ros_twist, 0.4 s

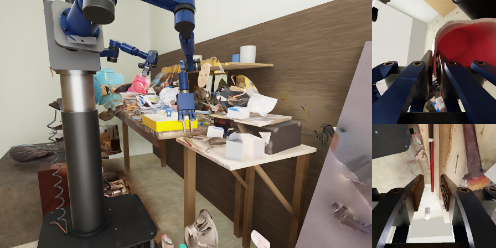R 416 -196 32, -6 -31 -95, 98 -20 0, 24. L 282 69 298, -43 -77 -48, -11 57 -81, 4. Camera -75 -1147 261, 44 88 -18, 89 -45 0

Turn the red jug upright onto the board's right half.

right_twist: {linear: {x: 0.000, y: 0.000, z: 0.000}, angular: {x: 0.00, y: 0.00, z: 0.00}}
right_gripper: {position: 0.024}
left_twist: {linear: {x: 0.050, y: -0.022, z: -0.194}, angular: {x: 0.04, y: -1.48, z: -1.19}}
left_gripper: {position: 0.000}
